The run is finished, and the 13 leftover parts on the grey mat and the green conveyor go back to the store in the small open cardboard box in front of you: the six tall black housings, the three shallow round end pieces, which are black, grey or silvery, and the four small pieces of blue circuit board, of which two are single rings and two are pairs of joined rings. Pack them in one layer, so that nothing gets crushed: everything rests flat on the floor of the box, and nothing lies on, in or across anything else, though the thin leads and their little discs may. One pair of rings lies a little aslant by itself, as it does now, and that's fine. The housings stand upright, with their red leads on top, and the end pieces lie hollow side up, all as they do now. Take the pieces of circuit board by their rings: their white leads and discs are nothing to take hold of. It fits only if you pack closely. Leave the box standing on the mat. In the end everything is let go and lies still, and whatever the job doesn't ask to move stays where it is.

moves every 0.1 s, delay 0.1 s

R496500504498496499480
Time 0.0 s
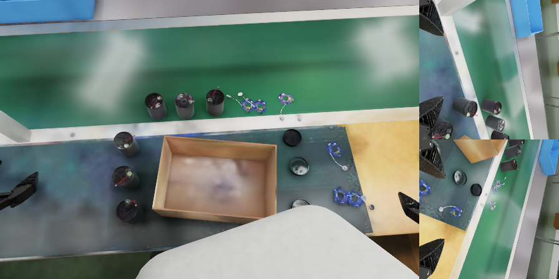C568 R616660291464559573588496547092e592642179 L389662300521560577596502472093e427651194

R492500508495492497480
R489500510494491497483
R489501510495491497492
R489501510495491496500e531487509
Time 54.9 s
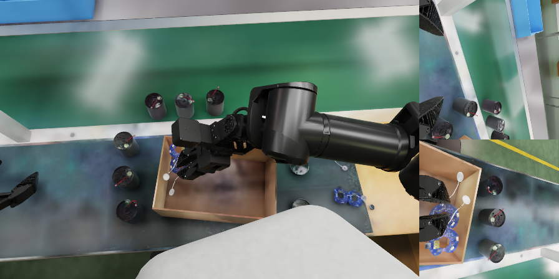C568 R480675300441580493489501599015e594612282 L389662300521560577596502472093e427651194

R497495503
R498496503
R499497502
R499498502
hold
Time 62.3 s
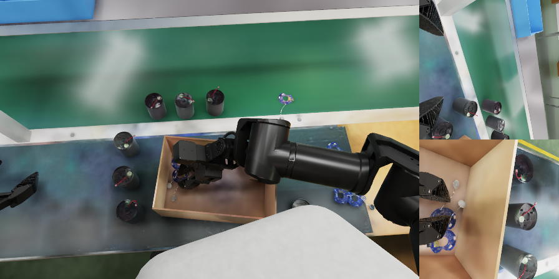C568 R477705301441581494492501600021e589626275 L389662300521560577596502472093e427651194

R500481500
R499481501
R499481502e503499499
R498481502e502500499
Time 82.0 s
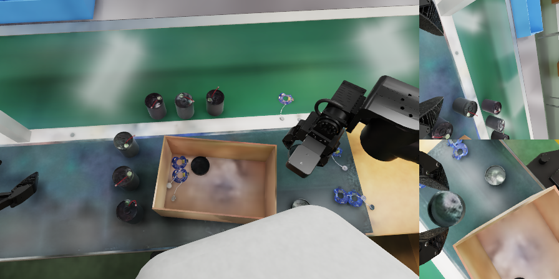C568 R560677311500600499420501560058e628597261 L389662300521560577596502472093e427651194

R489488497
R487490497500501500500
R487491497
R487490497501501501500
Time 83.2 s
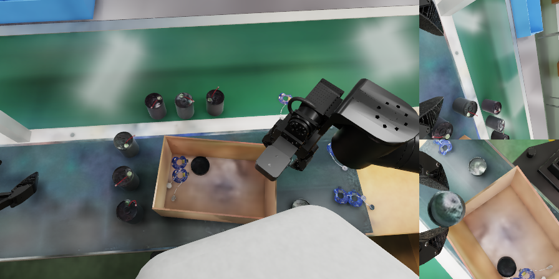C568 R544669306500600500425500566058e621598269 L389662300521560577596502472093e427651194

R487499496501501500500
R486501495501502500500
R485502494
R485502494499501500500
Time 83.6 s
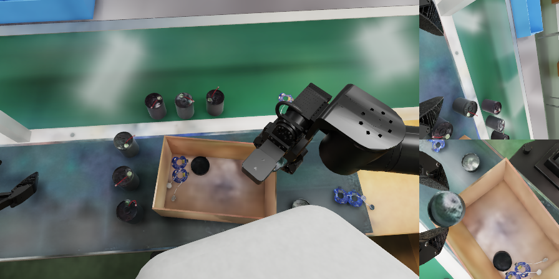C568 R539669304500600501426500568058e617597273 L389662300521560577596502472093e427651194

R486503494e488496511
R486503494500502500500e488494511
R488501496
R487501495500501500500
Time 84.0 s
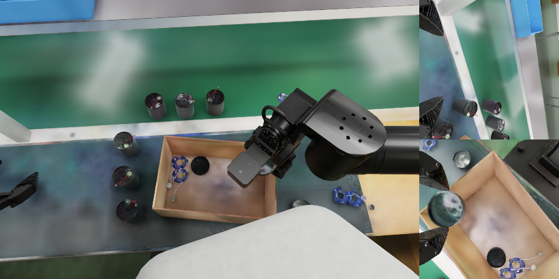C568 R533670302500600500428500570058e612597277 L389662300521560577596502472093e427651194

R492501497
R492502497
R492503497500501499500e490495508
R491503496e489494509
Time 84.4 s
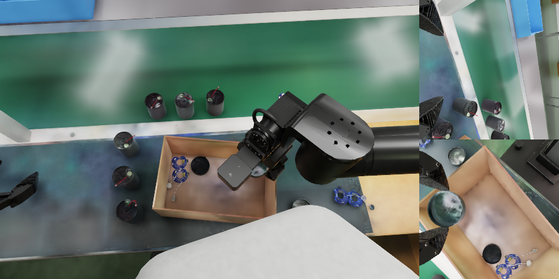C568 R529671301500600500429500571058e608598279 L389662300521560577596502472093e427651194

R492501498500501500500
R493501498
R493502498500501500500
R494502498
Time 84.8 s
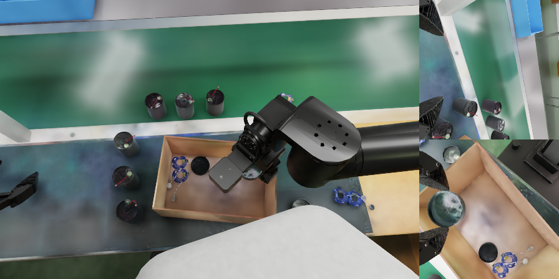C568 R526671300500600500430500572058e605597282 L389662300521560577596502472093e427651194

R495502497e493495505
R495502498500501500500e493494505
R496500499
R496501499
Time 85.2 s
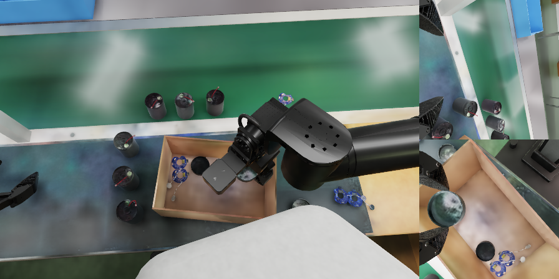C568 R523672299500600500431500572058e602596283 L389662300521560577596502472093e427651194

R497501499500501500500
R497501499
R498501499
R497501499
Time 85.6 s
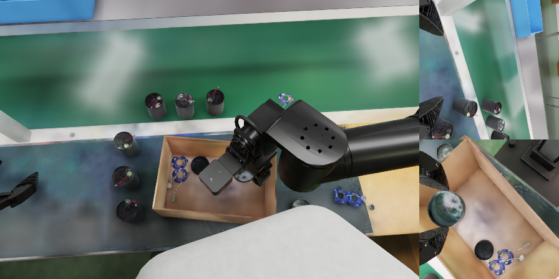C568 R522672299500600500432500573058e601596284 L389662300521560577596502472093e427651194

R497502499
R497503499500501499500
R497503498
R497503498
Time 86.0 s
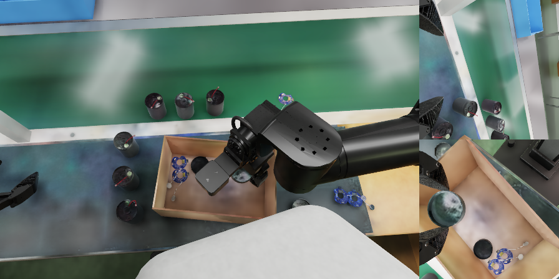C568 R521673298500600500432500574058e599597285 L389662300521560577596502472093e427651194

R498502499500501500500
R498503499
R498502499
Re498495502
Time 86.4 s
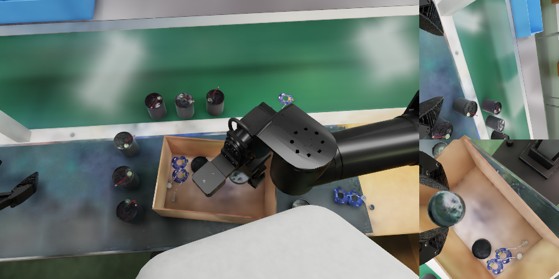C568 R520673298500600500433500574058e598597286 L389662300521560577596502472093e427651194

Re499495501
hold
hold
hold
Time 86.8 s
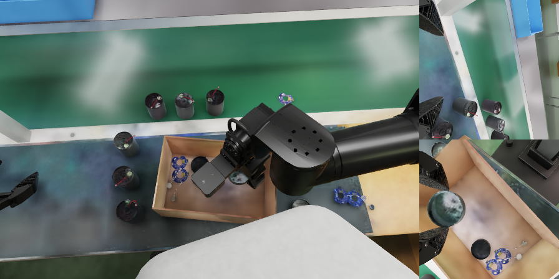C568 R519674298500600500433500574058e597596286 L389662300521560577596502472093e427651194

hold
hold
R500506500
R500512500
R501516499
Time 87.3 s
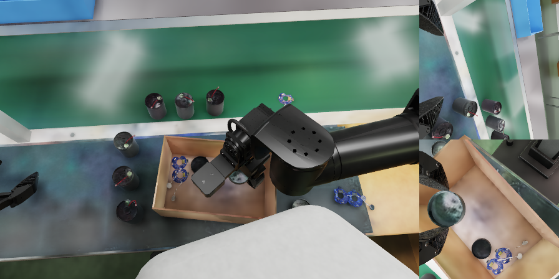C568 R519675298500600500433500574058e597597286 L389662300521560577596502472093e427651194

R501516499
R500513499
R500513499
R500515499
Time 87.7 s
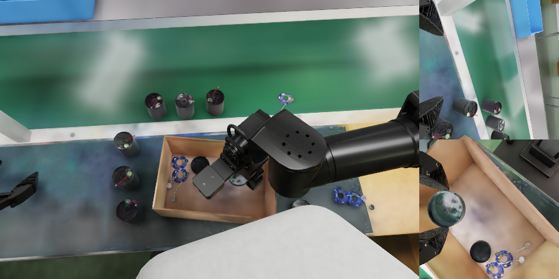C568 R520680298500600500433500574058e597599285 L389662300521560577596502472093e427651194

R500516499
R500516499
R500516499
R501517498
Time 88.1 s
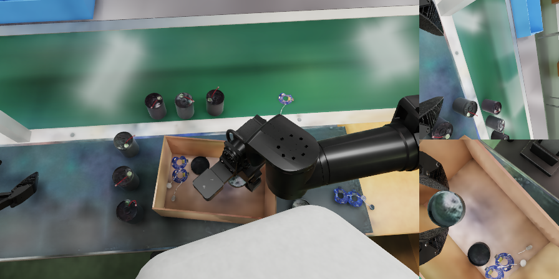C568 R519686298500600500433500574058e596602285 L389662300521560577596502472093e427651194

R501516498
R500515499
R500515499
R500516499
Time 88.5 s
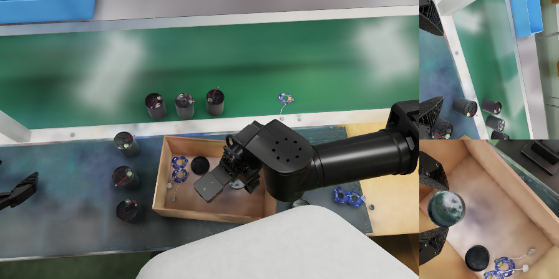C568 R519692298500600500433500574058e596605284 L389662300521560577596502472093e427651194

R501516498
R500516499
R500516499e499513495
R500516499e500513495
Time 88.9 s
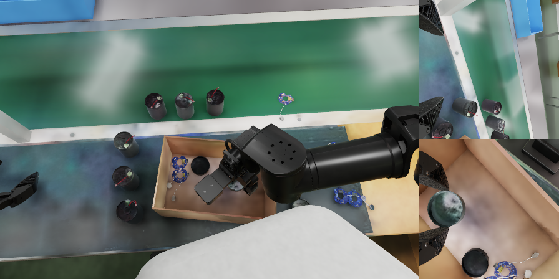C568 R520698299500600500433500574058e595608283 L389662300521560577596502472093e427651194

R500512497
R500510499
R500511499
R500513499
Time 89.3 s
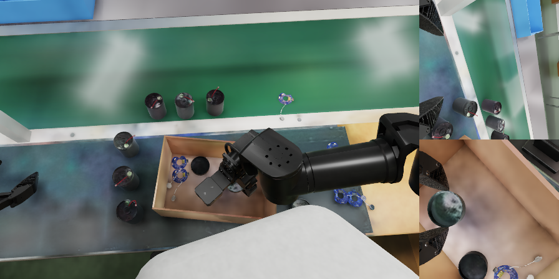C568 R520703298500600500433500574058e595611282 L389662300521560577596502472093e427651194

R500512499
R500510499
R500509498
R500508499
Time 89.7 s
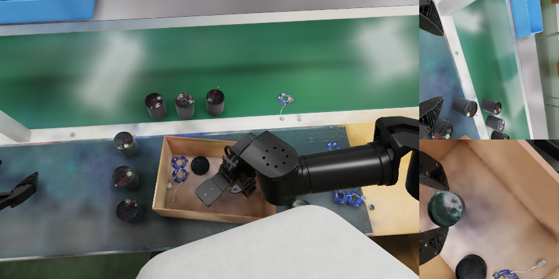C568 R520707298500600500433500574058e594613281 L389662300521560577596502472093e427651194

R500507499
R500506499
R500506499
R500506499
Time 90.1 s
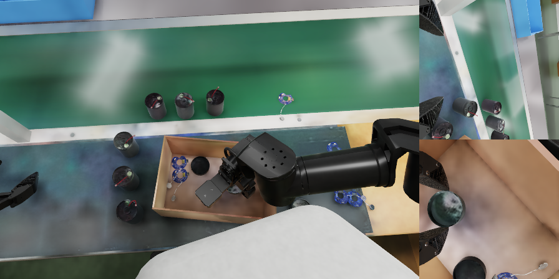C568 R520709298500600500433500574058e594614281 L389662300521560577596502472093e427651194

R500506499
R500506498
R500505499
R500505499
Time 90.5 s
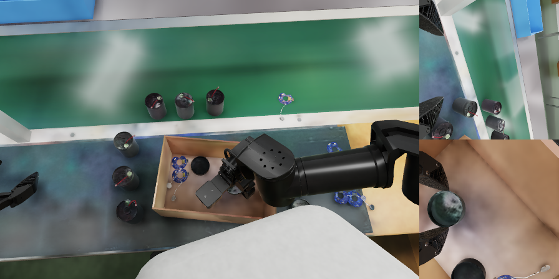C568 R520711298500600500433500574058e594615281 L389662300521560577596502472093e427651194

R500505499
R500505499
R500504499
R500504499
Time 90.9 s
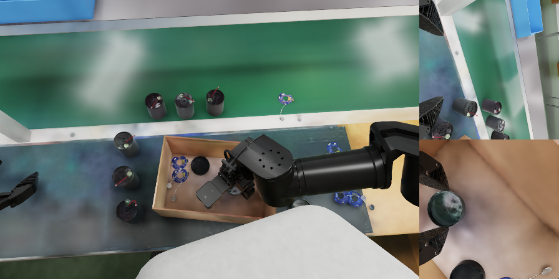C568 R520712298500600500433500574058e593615281 L389662300521560577596502472093e427651194

R500505499
R500505499
R500505499
R500503499
